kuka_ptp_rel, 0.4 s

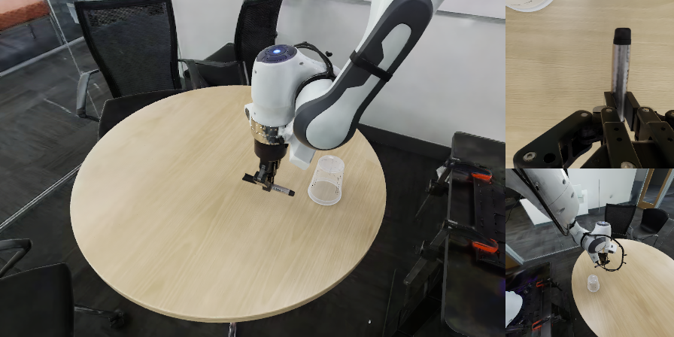R joints 2 44 7 -111 -14 155 17, 602 101 81, 2 -1 -100, -2 100 -1, 15. Camera 409 586 658, 31 -64 -71, -90 -43 -1

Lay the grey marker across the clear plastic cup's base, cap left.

PTP_REL {A1 -5.65, A2 -5.17, A3 4.12, A4 -5.67, A5 -3.47, A6 -0.39, A7 -15.32}
GRIP(0.1)
